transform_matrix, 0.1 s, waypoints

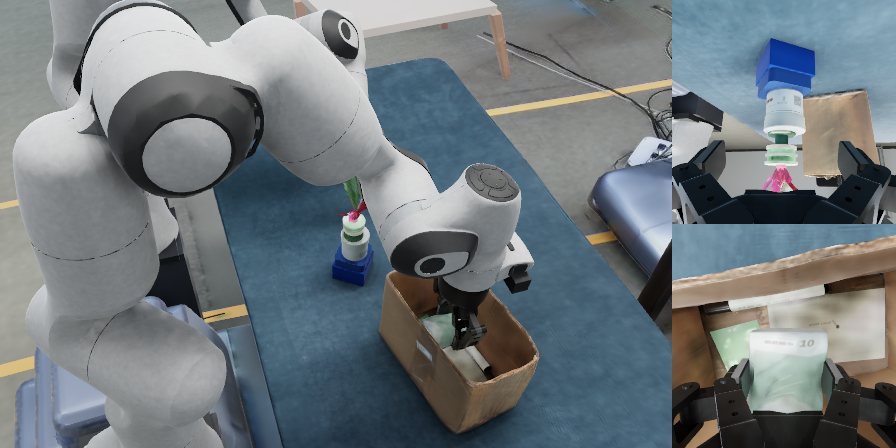R 465 -210 112, -1 3 -100, -1 -100 -3, 52. L 406 129 151, -21 -82 -54, 97 -24 -1, 85. Camera 111 -695 965, 21 65 -73, 95 -31 0
right matrix: 1.000 -0.012 -0.005 0.465 -0.012 -1.000 0.026 -0.210 -0.006 -0.026 -1.000 0.112; gripper: 0.052
left matrix: 0.122 0.970 -0.211 0.406 0.522 -0.243 -0.818 0.129 -0.844 -0.010 -0.536 0.151; gripper: 0.085

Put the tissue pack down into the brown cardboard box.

right matrix: 1.000 -0.010 0.001 0.469 -0.010 -1.000 -0.005 -0.216 0.001 0.005 -1.000 0.052; gripper: 0.012
left matrix: 0.121 0.970 -0.209 0.406 0.525 -0.241 -0.816 0.130 -0.843 -0.011 -0.538 0.151
